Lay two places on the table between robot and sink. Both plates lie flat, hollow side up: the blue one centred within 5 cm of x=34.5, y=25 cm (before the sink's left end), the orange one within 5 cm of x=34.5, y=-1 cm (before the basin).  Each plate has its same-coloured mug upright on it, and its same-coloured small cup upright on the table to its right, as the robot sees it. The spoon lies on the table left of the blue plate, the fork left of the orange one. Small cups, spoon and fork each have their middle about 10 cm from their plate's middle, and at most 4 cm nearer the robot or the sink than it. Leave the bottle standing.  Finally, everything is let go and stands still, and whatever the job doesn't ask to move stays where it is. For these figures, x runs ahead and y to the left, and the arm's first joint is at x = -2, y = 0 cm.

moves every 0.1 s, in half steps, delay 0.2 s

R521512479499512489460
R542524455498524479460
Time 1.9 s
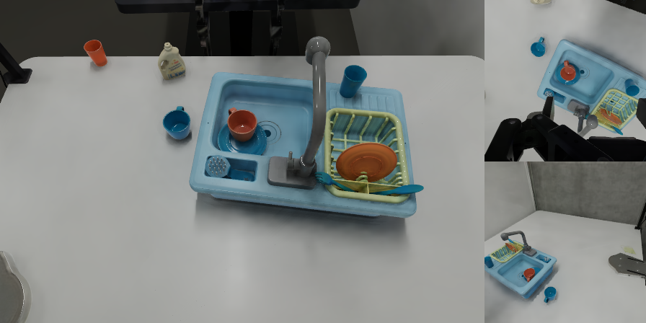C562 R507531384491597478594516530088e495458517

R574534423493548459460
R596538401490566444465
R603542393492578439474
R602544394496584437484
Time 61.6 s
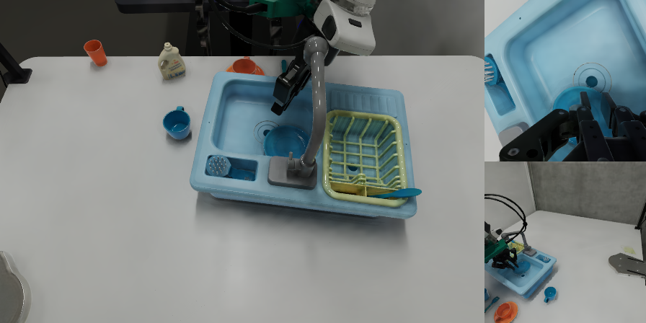C562 R517619342470592477549536579020e520465416

R488474517507398479500
R488476512498404479500
R487478511492408479500
R486484507486410480500
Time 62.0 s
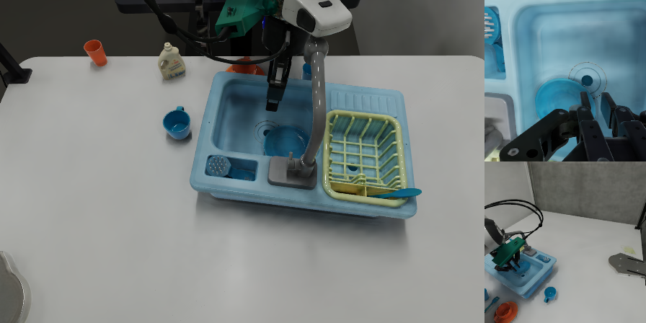C562 R514618344494597475508525596020e503464414

R487490504479412479500
R483496497468410480500
R479500490459408480500e400562474
R487506482458420487500e425564470
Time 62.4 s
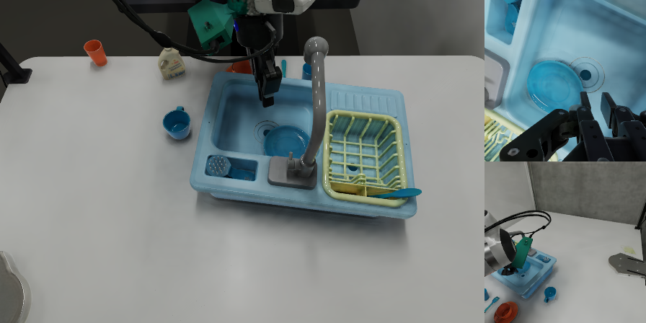C562 R511617346517594472469532589020e485467412

R493510477460434491500
R501506475471458496500
R505498478481474498500
R504490480487486502500
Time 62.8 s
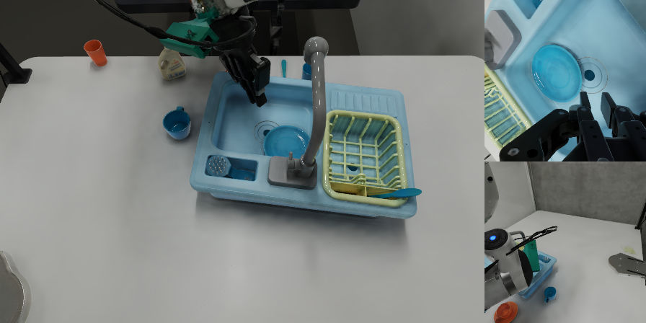C562 R508619346537586466444551566020e472475409

R499482480491490504500
R498480483493494504500
R497480486493494504500
R496482488495496503500
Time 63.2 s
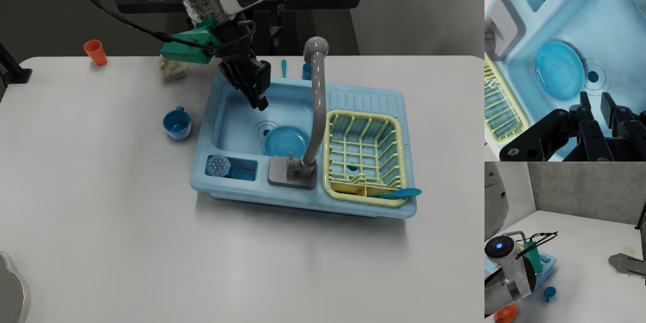C562 R509621345541584465441554560020e470479407

R497486495
R497488499
R496492502
R497494504
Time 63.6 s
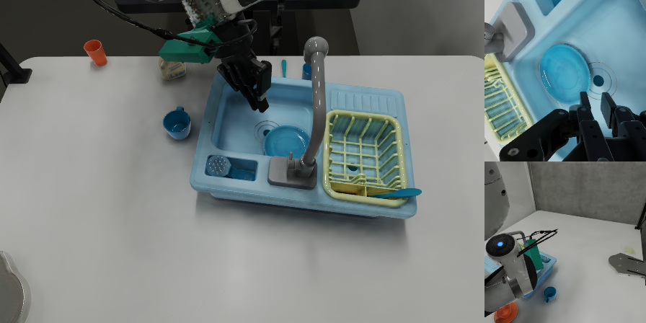C562 R509619343541583463439555557020e471479407

R497498508
R498502510
R500502509
R501502506
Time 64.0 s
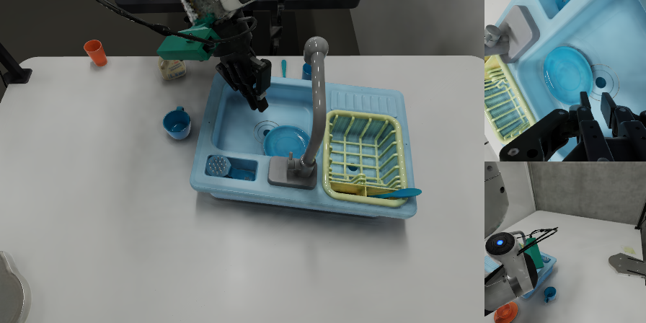C562 R508618342541583463439556556020e470478408

hold
hold
hold
hold
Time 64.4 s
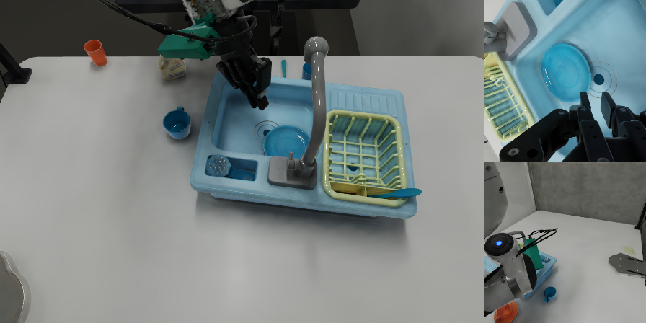C562 R508618344541583463439555557020e470478408

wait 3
R504520494
R506540490
R514556484
R522570480e491558464
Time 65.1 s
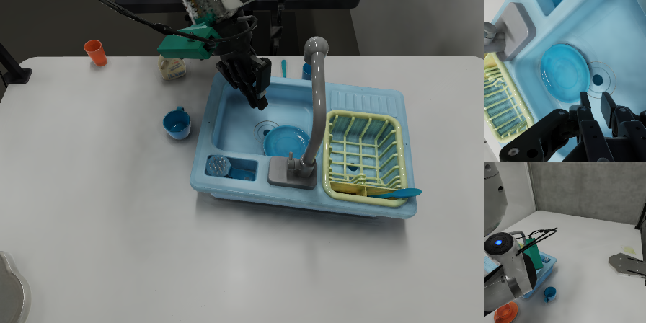C562 R508619343540584463439554557020e470478408

R529574477e490564462
R529572472
R524566468
R519562466
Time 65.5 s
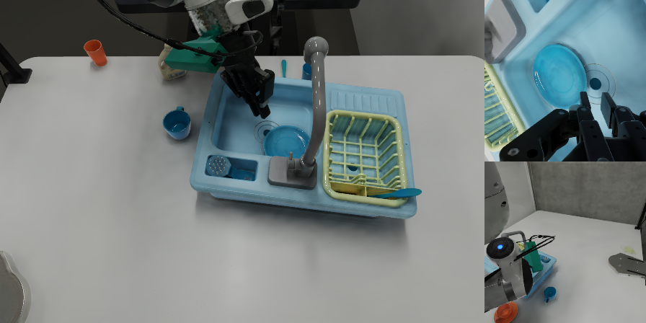C562 R510625343540585464438553558020e470482405

R515548468e491550478
R514536473e488538484
R521526470
R521520465
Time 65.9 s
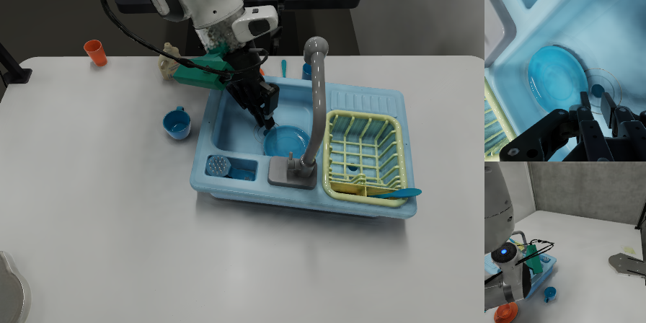C562 R513631340540584464438554558020e470488402

R516518470
R510518475
R505520482
R502522486
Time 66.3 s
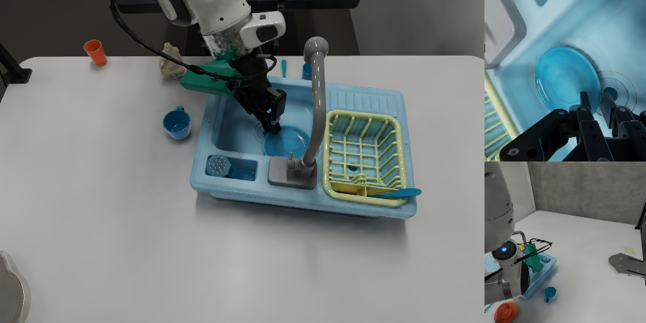C562 R516631338540584464438554557020e470489401

R502522486
R502522486
R503520487
R505514491
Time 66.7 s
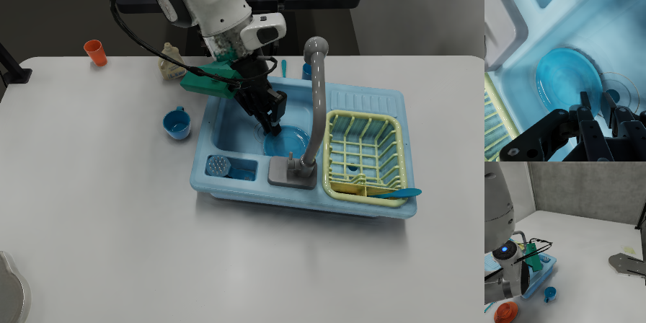C562 R516632337540584464438554557020e470489401

R504506494
R502506499
R500506500
R502506499
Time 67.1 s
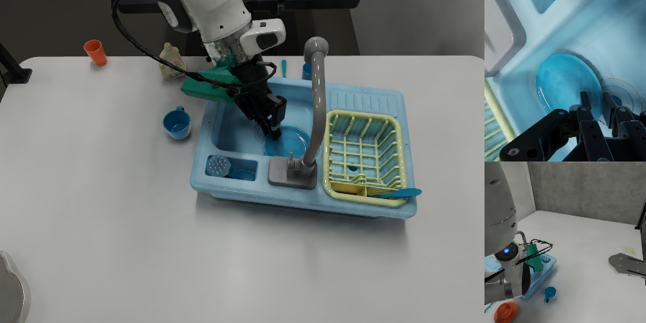C562 R516633336540584463439555557020e469491400

R502506499
R500506500
R502506499
R502506499
R502506499
R502506499
R500506500
R500506500501500502480e511502495
R500506500501500502480e511502495
R502504499500500500483
R504500498498500501492
R504500500498500501492
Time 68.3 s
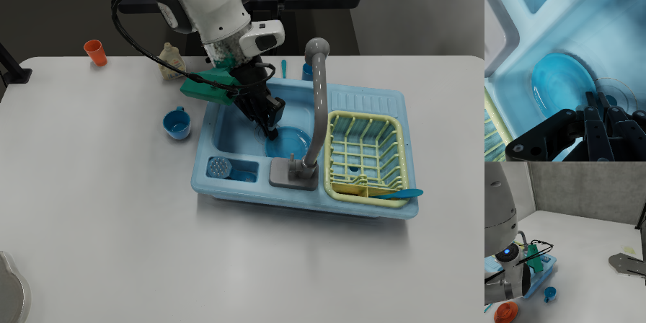C562 R515634336540584463439554558008e470492400

R504500500500500500493
hold
hold
hold
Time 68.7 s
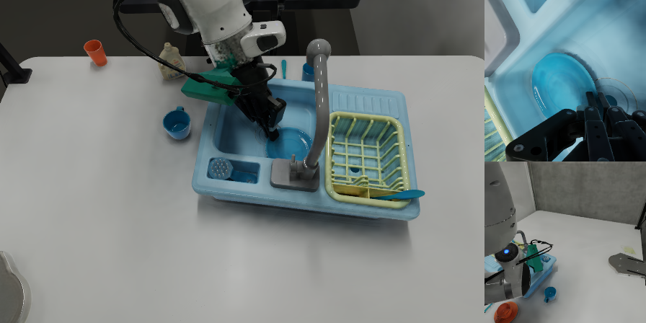C562 R516634335540584463439555557007e471492399

hold
R492478511
R485456519
R474426528503504501493
R463398538504506504493
R454366556516528514493e517340603
R450344574528546524495e563300636
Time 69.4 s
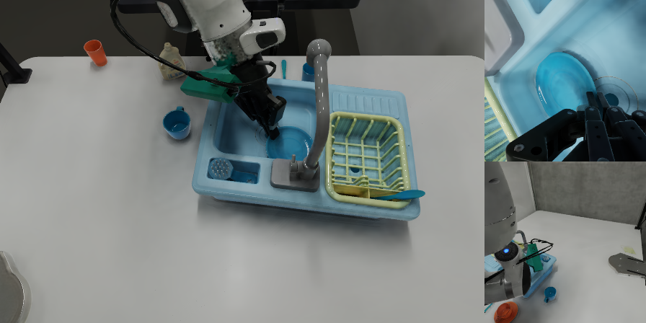C562 R516631336541583462440556557006e471489401

R475338593532564529500
R499336607534576532500
R538358613532584529500
R567380617529588523500
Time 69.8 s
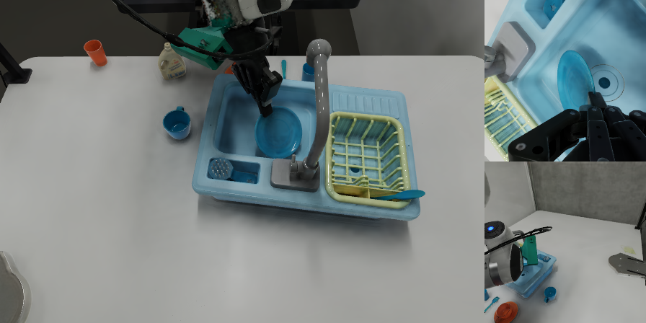C562 R512616340527590465450544575002e476471412

R586410611528594515498
R595434602525600510498e598434630
R599454587522604505498e573460593
R604468576523606502498
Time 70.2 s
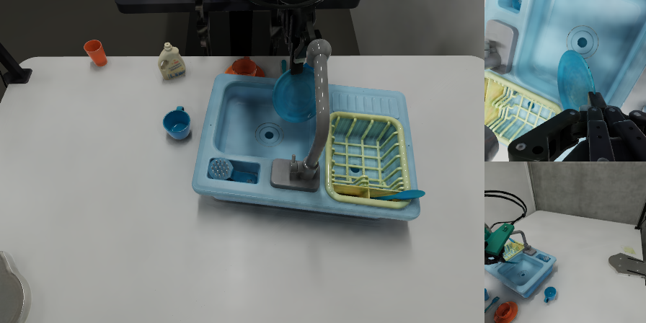C562 R526602352504597475484526595002e500453430

R616466559521604501498
R621462541520600499498
R597450519513582498498
R572444507507566496498
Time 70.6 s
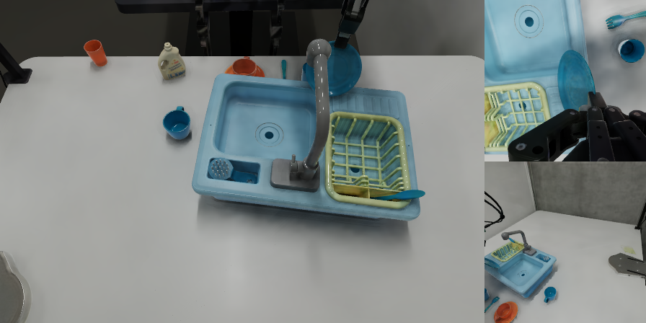C562 R546598364494599488534514593002e511449438

R530458498504542498498
R499472498502526499498
R482484500503514501498
R478488504501508502498
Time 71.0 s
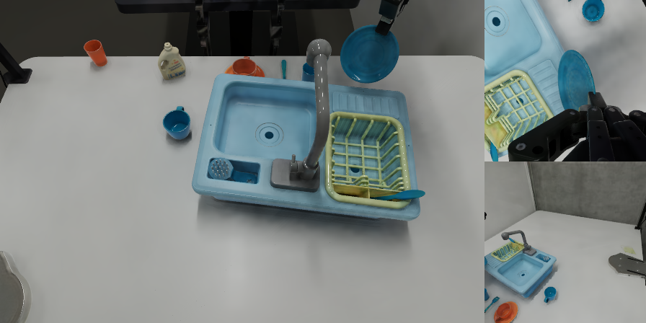C562 R561592365493600493560510580002e515449440

R478488504502506504498
R478488504502506504498
R479488502
R482486500
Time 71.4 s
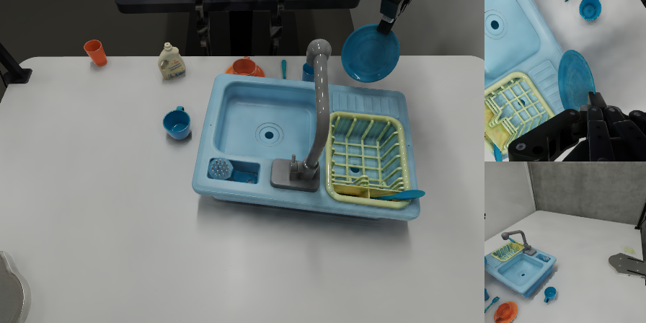C562 R560592365493600494563509577002e515449440

R489490501
R496494504
R501498506
R501502506
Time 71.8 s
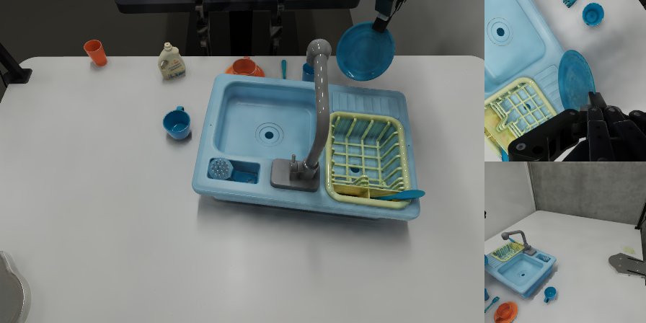C562 R558590364492600494564510576002e514449441

R501504506
R499504503
hold
hold
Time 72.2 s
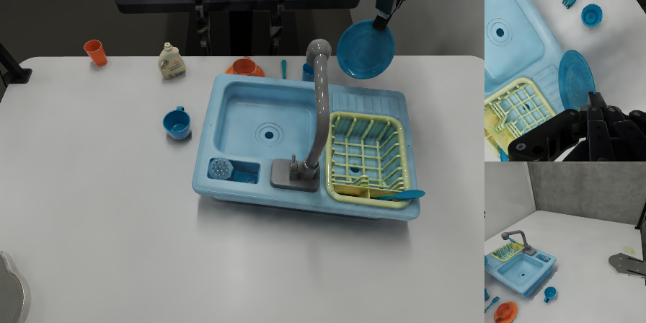C562 R558590365492600495564510576002e514448442

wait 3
R500500522495508503498
R496502546489516505498
R501516571484530512498
R503518565483528511498
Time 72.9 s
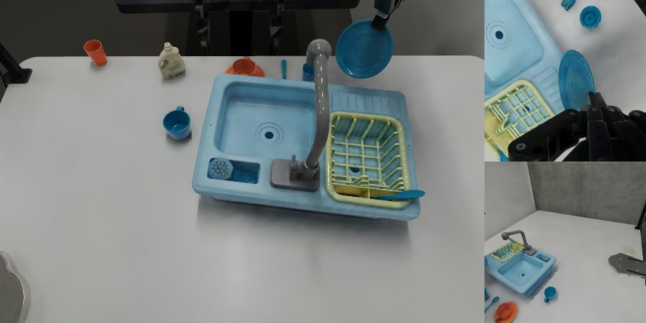C562 R558591366491599494566510575002e514448442

R512528574480536514498
R510522553483530511498
R519544544482542518498
R519540524486536516498
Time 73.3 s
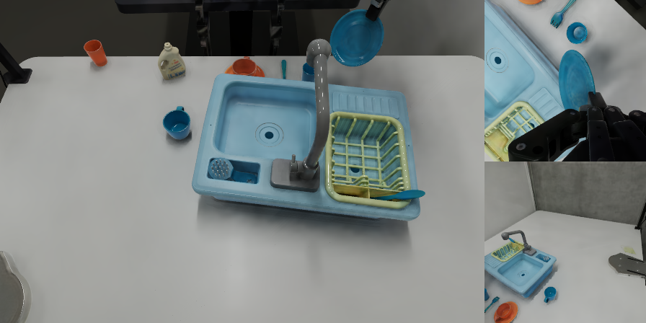C562 R558594376483598489575520562002e514447445

R529570523485554523498
R544598507486570534498
R559624493485584543498
R568638475491584549498
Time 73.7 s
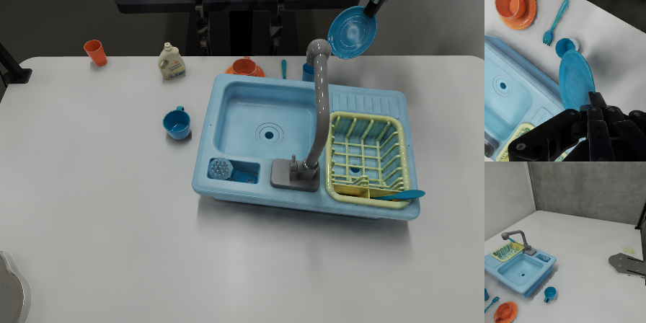C562 R560599384473595487586531541002e520450443

R568648462496582551498
R562648454502576550498
R555644448506568548498
R548632447507556541498
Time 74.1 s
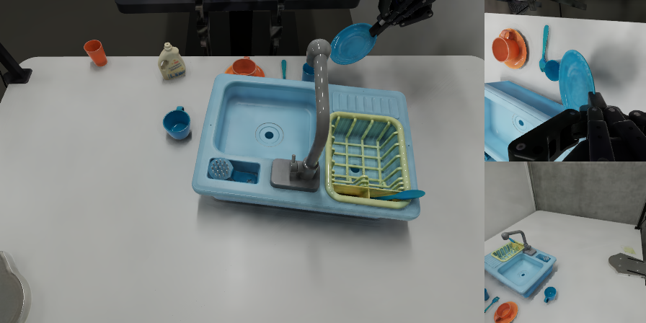C562 R567612384450586498586550503002e536464429

R543620452507544537498
R531604464504528527498
R524590477503516519498
R517574489501508511498
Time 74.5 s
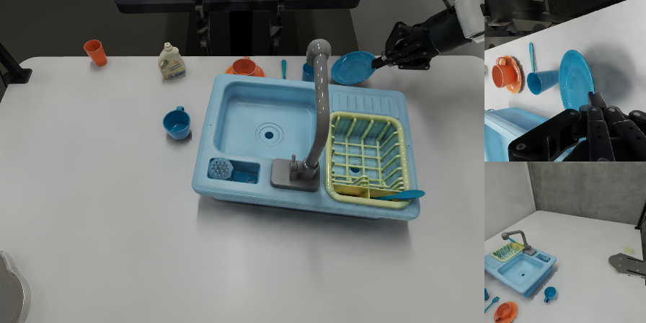C562 R572628378437576517574565483002e550487417

R512560496500504509498
R506546499499502507498
R504540498501502506498
R504536498
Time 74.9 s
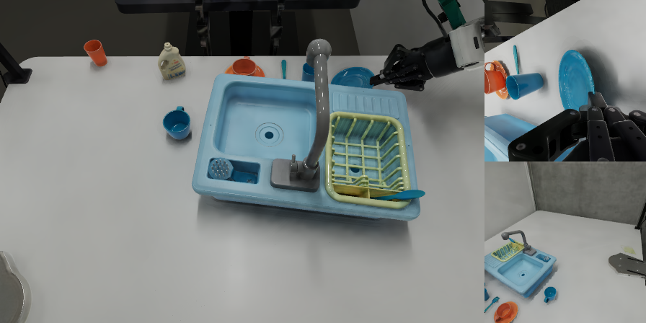C562 R574637376435573520570568480002e554499414

R504536498
R504534498
R504534498
R504534498
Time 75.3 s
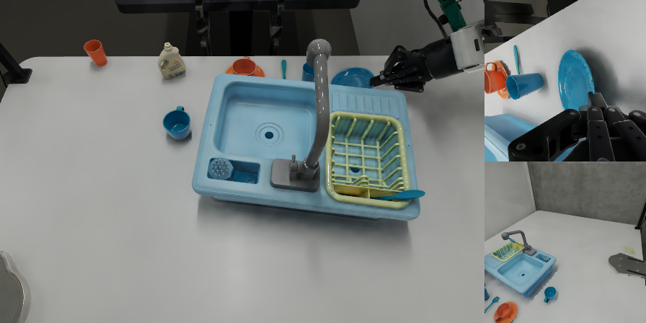C562 R574638376434572521569569480002e555501414

R502534499
R502534499
R501530502
R498524501
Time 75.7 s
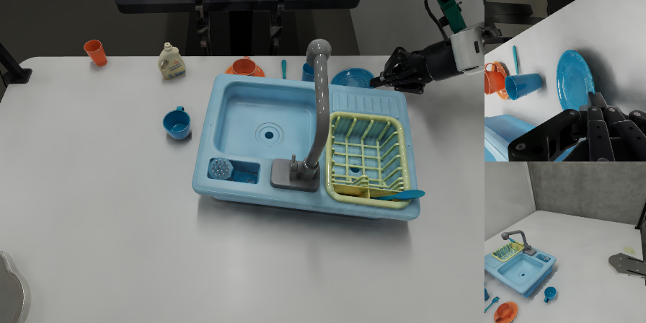C562 R575639376434572521569569479003e556502414

R498518501
R498516501
R498516501
R496516502
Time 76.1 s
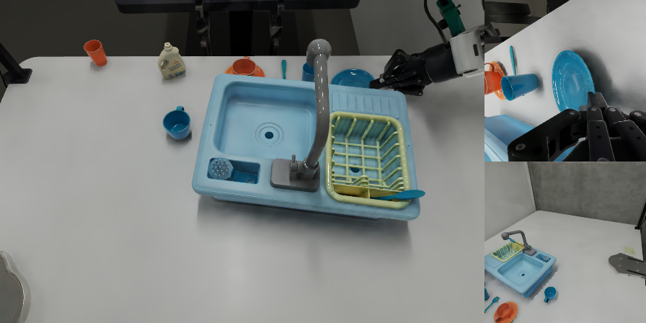C562 R575640376433572521569570479003e556503414

R496514502
R496512502
R496512502
R496512502
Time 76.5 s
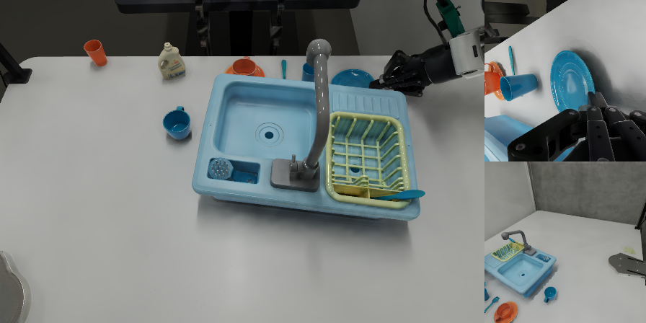C562 R575641375433572521569570479003e556504414

R496510502
R496510502
R496508502
R496508502
R496506502
R499506503
R499506503
R499506503
R499506503
R499506503
R498506501
R498506501
R498504501
R499504503
R499504503
R501504502500500500522
R501504502500500500522
